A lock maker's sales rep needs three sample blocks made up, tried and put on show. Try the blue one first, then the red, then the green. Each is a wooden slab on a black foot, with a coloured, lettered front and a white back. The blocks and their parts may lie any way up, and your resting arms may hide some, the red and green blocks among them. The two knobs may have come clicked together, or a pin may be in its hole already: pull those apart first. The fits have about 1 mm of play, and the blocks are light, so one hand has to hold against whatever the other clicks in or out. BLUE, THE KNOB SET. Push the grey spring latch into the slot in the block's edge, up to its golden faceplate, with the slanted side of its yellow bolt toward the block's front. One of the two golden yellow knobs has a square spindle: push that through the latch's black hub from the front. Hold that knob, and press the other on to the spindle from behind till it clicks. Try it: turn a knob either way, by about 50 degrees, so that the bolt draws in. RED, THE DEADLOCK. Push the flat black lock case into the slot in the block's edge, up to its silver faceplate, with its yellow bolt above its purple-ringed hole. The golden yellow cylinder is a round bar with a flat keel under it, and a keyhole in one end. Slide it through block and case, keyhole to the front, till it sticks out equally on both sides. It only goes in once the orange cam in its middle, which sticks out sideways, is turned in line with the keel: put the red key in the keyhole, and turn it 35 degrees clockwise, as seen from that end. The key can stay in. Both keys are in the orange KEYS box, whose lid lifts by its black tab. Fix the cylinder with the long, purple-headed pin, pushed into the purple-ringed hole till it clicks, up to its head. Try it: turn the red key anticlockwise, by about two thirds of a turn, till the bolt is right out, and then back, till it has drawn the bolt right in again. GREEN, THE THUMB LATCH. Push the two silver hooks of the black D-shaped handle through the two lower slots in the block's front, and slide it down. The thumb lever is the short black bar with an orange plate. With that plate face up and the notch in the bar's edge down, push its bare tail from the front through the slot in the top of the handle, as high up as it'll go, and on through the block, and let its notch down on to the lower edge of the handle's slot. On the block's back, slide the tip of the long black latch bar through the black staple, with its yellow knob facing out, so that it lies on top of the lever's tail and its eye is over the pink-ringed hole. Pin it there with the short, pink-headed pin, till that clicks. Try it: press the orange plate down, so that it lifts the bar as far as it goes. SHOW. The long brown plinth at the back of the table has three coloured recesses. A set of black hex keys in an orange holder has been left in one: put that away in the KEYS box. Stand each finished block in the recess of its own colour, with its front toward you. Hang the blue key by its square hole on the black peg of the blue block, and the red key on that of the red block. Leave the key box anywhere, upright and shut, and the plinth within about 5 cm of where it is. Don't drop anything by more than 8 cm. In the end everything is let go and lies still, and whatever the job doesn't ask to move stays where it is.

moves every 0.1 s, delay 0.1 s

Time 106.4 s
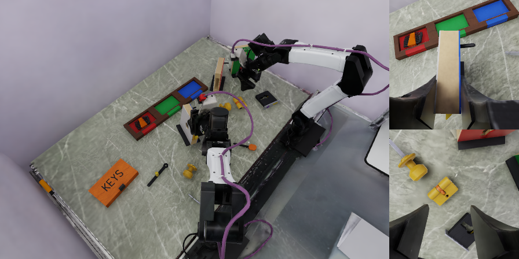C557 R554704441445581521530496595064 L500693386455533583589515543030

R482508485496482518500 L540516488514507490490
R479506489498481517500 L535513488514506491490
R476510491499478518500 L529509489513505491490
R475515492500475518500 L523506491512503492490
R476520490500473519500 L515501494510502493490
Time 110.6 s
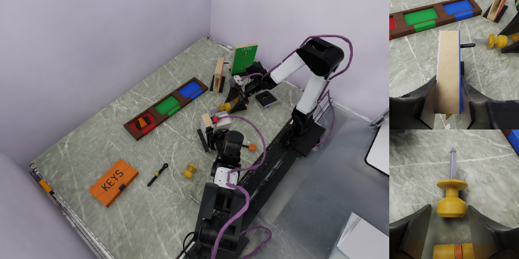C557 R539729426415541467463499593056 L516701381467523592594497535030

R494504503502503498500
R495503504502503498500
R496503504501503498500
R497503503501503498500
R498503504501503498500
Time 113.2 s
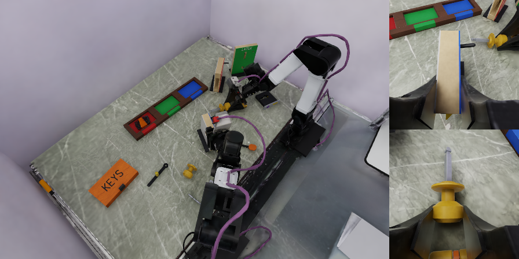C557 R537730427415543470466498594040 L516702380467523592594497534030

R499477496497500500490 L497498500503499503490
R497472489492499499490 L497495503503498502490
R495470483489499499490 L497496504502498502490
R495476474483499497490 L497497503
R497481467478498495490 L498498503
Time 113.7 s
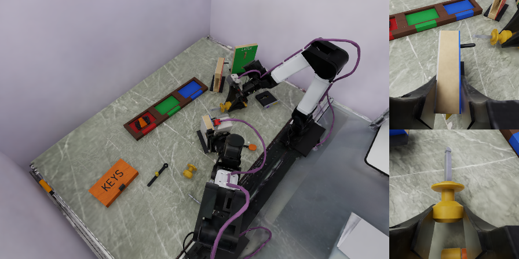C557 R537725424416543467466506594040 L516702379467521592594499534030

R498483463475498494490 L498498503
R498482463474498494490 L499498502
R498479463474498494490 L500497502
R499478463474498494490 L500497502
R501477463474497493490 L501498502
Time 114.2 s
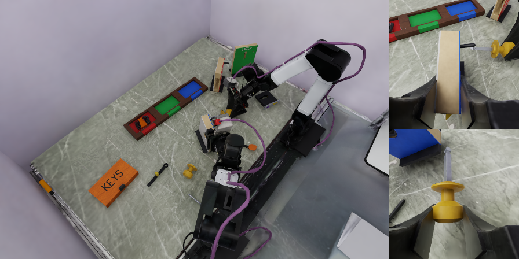C557 R538722411421542455468535588040 L515702379465520591594501535030

R503478463474497492490 L501498502
R504478465475497491490 L501498501
R504479468477497492490 L501498501
R504481474481497493490 L501498501
R504482478484497495490 L501497501
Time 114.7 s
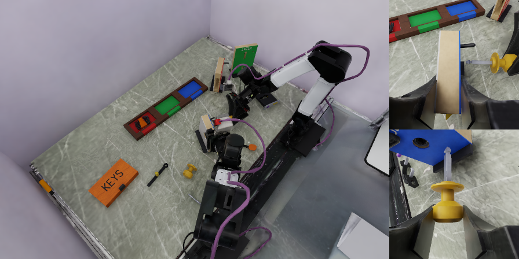C557 R539718399427538443474561575040 L515702380465520591593501535030

R504484482486497496490 L501498501
R503484484488497498490 L501498501
R503485486490497498490 L500498501
R503486487491497499490 L500498501
R503486487492497499490
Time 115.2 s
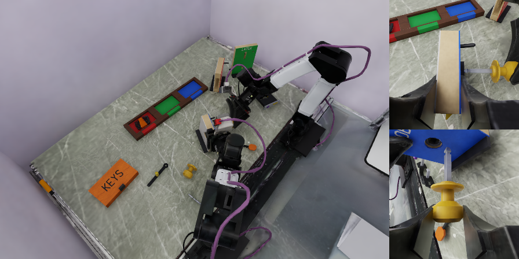C557 R540716393430536438480573565040 L516702380465520592594500535030

R503486487492497499490
R503487489493497500490
R503489492495497502490
R502490495496497503490
R502491496497497503490
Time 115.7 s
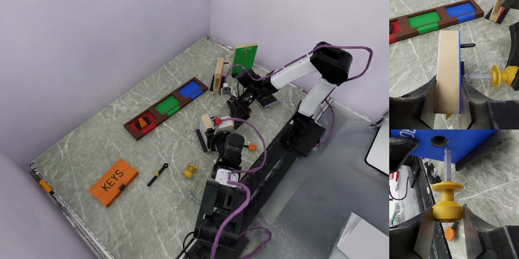C557 R540714391432535436482578560040 L516701380465520592594500535030

R502492496498497503490
R502492496498497504490
R501493497499498503490
R501494498499498503490
R500497499
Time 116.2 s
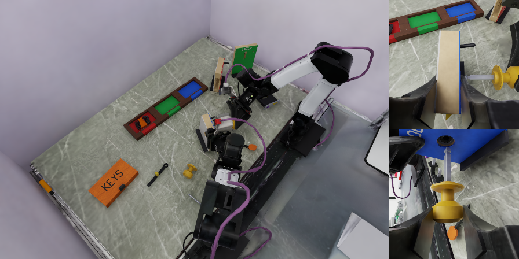C557 R540712390432532434480579559040 L516701380465520592594500535030

hold
hold
hold
R499501501
R499501501
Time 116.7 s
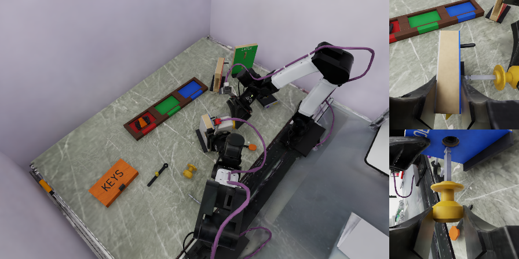C557 R541712389433531433478579558040 L516702380465520592594501535030

R500502501
R500502501
R500502501
R500502501
R498503500
R497504499
R494505498499501500490
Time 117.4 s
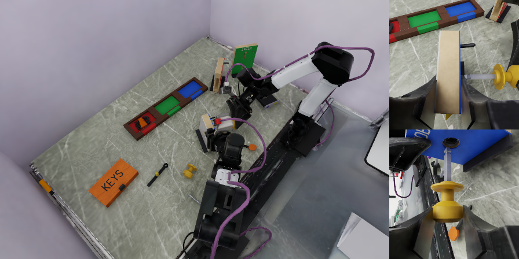C557 R540711389432530433477578558040 L516702380465520592594501535030

R493507496499501500490
R494506496
R494505498
R494503500
R495504500
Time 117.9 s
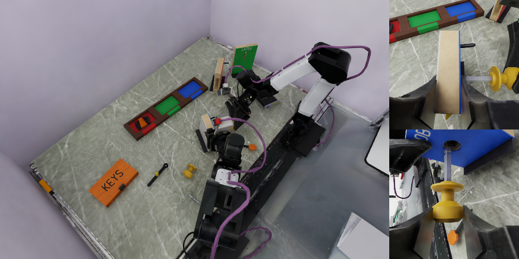C557 R539712388432528432475578557040 L516702380465520592594501535030

R497505500
R497505500499502498490
R498506501500502498490
R498506501500502498490
R498504501
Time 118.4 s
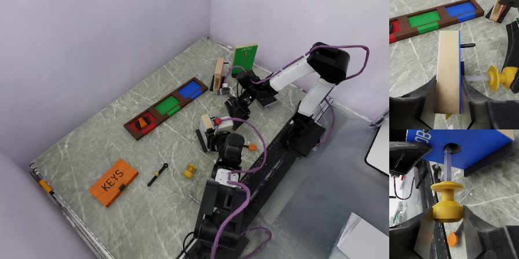C557 R538712388432528432475578557040 L516702380465520592594501535030

R498503501
R499502501
hold
hold
hold
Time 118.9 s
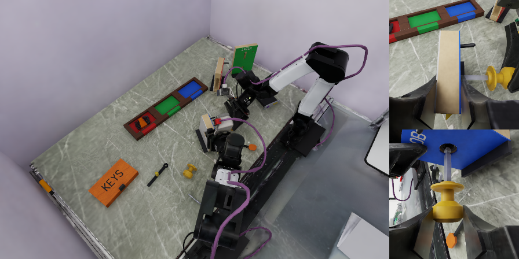C557 R538713388431529433477578558040 L516702380465520592594501535030

hold
R500500499499500499506
hold
R499499499
R498499499
R497499499
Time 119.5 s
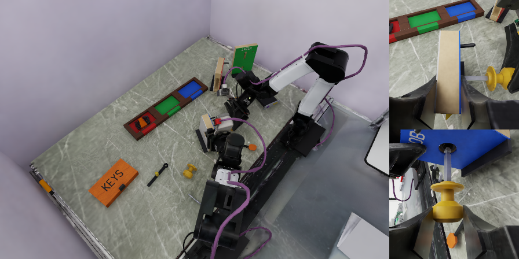C557 R538713388431529433478579557040 L516702380465520592594501535030

R495499499
R494499499
R493498499
R492497500
R491496500
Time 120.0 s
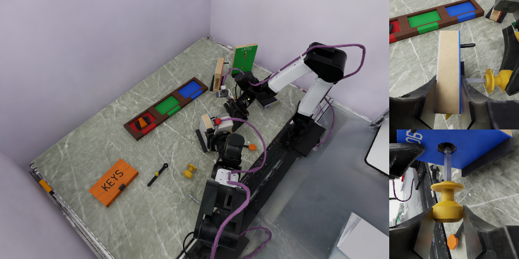C557 R537714387432529433479580556040 L516702380465520592594501535030

R491496501
R491495501
R492494502501500503500
R492494503502500503500 L501499501
R492494503502500503500 L501499501
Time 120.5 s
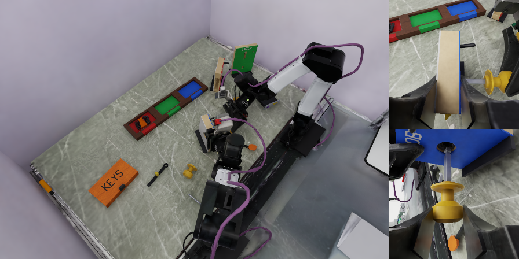C557 R537715386432530433480580556040 L515702380464521591593501536030

R493494503502500503500 L501499501
R493494503502500503500 L501499501
R493494503502500503500 L502499501
R495495502 L502499501
R497497502 L503500501
L502500500
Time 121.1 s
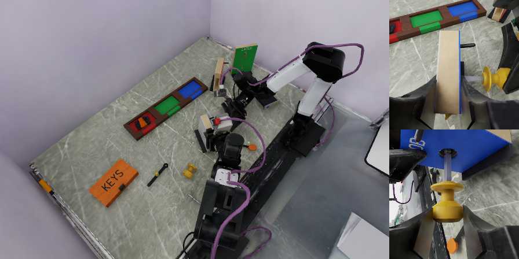C557 R535713387431529433478579557040 L515701380465520591593501536030

R502501499
R502501499
R502501499
R502501499 L499501499
R502501499 L499501499
R502501499 L499501499
R502501499 L498501499
R502501499 L498501499
R502501499 L498501499
L498501499
R501501499 L498501499
R497500498
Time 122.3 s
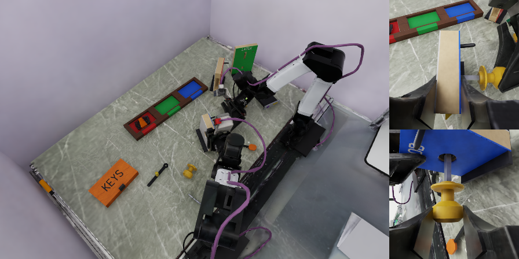C557 R534713387431529434478578558040 L516701380466520592594500535030

R494500497
R489500496
R485500496
R480499497
R478497498
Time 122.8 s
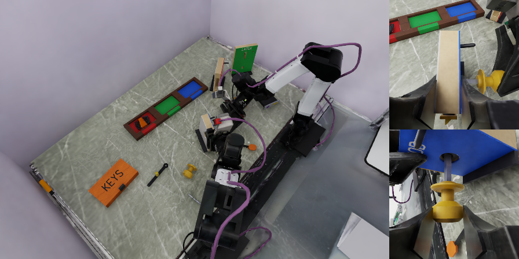C557 R533714385433529432476579557040 L516701380465520592593501535030

R481497500
R482497501
R483497501
R482497501
R482497501
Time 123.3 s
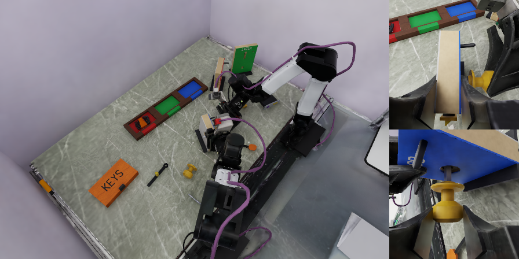C557 R529714383433529432476579557040 L516702380465520592593501535030

R482497502
R484497502
R486497503
R488497503
R489497504
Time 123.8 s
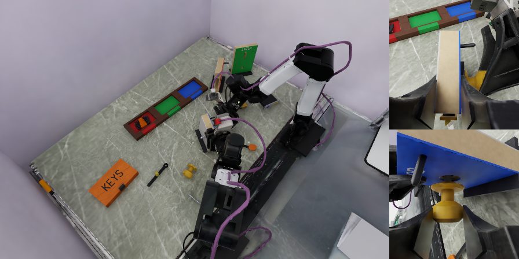C557 R527714383433529432476579557040 L516701380465520592593501535030

R490497504
R490497504
R490497504
R491498504
R494499503
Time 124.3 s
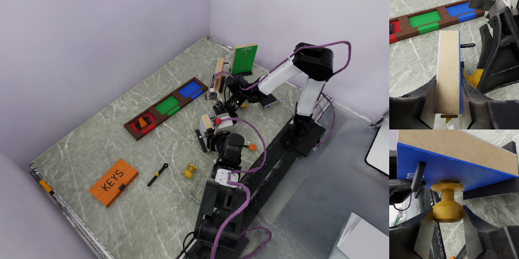C557 R525713383433529432477579557040 L515701380465520591593501536030

R496499503
R497499502 L502500500
R498499502 L502501500
hold
hold
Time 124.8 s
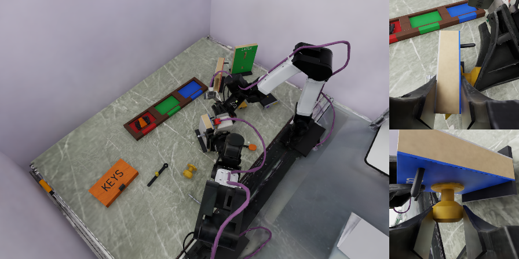C557 R524713384431529433478579557040 L515701380465520591593501536030

R501500500499500500516
R501500500499500500516
R501500500499500500513
R503502499
R503502499
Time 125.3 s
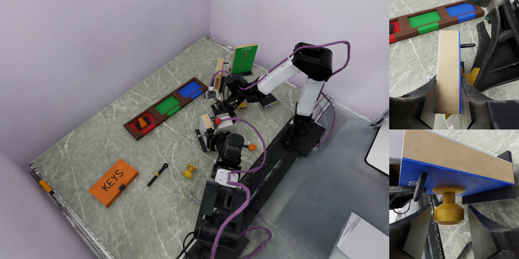C557 R523712384431528434477578558055 L516701380465520592594500535030

R503503498
R504503498
R504503498
R503502499
R503502499
R503502498
R503502498
R503502498
R503502499
R502501499
hold
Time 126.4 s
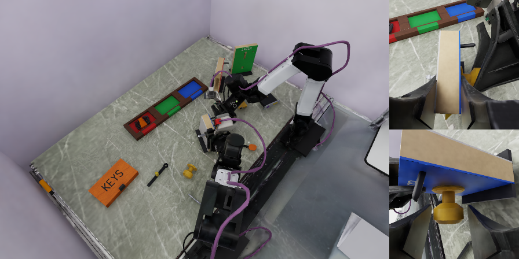C557 R524713384431529434478579557055 L516702380466520592594501535030

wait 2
R502499503
R503498507
R510492517
R516487526
R519483527 L499498498499498499490
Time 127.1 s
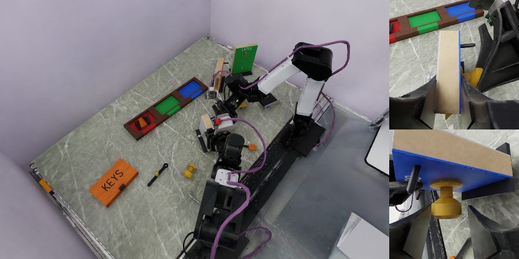C557 R526714386432529433480581556055 L516701380466520592594500535030

R518478522503499504500 L499497496497496497490
R511480511503497505500 L497494489494490496490
R505484505503497505500 L495489482491485494490
R500487502503497504500 L492488477492480495490
R498488502503498505500 L489491475493478496490
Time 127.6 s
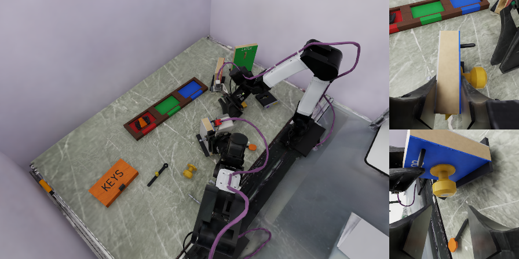C557 R532711392431530434482581555055 L517702376461526588591499541030

R496487503503499505500 L486500476492480498490
R495486503503499506500 L484511478491484501490
R495487503503499505500 L484511482493487502490
R496490503502499504500 L487508487496489502490
R499496501 L490505490497491502490
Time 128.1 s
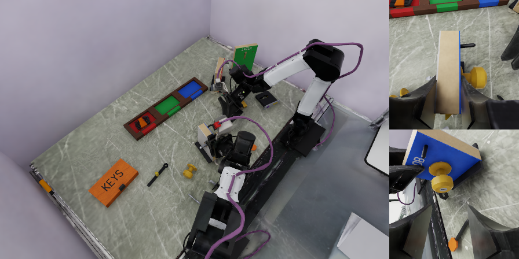C557 R531709392431529433479579557055 L515703370449533579584497555030

L491507492497493503490
R501502500 L491510493496495504490
R501502500 L492511493495495504490
R501502500 L492512493496496504490
R501502500 L492512493496496504490
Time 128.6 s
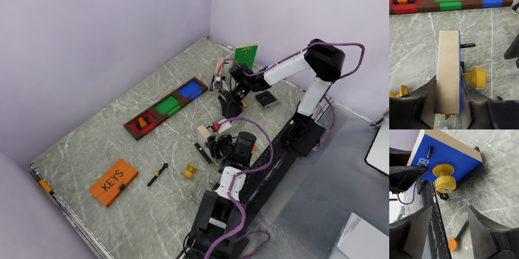C557 R531708393431529433478579557055 L515704370447533578582496557030

L492511493496496504490
L492510494496496504490
L492508494497496504490
R500502499 L492506494497496504490
L492506493497496504490
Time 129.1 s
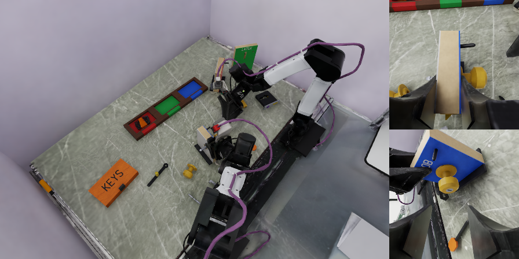C557 R531708393431529433478579557055 L515705370447533578582496558030

L492505493496496504490
L492506493496496504490
L492506494496497504490
L494506494496498503490
L496505495496499502490
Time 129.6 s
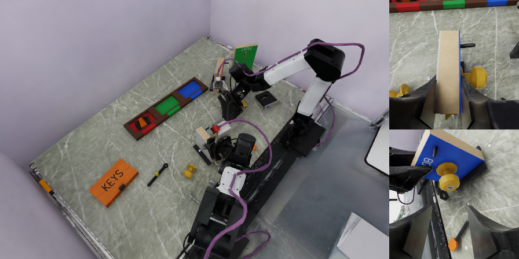C557 R531708393431529433478579557055 L514706369444532577580497560030

L497504496497499502490
L498502498
L498502498
L499502499
R501502500 L499502499
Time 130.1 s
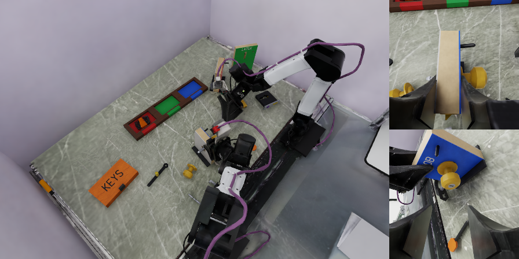C557 R531708393431529433477579557055 L513706368443533575580499561030

R501502500 L500502499
L500502499
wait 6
L500502499499500500517
L500501499499501500517
L500502499499501500516
L502500501
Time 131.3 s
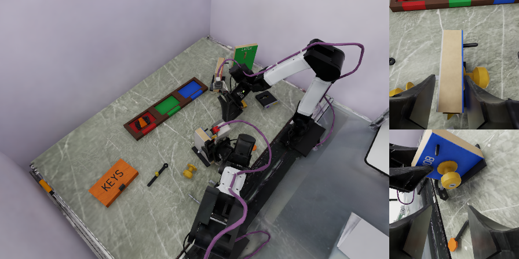C557 R531708393431529433478579557055 L512707368442533574579500561045

L502500502
L502499502
L503499502
L503499502
L503500502
L502499502
L502499502
hold
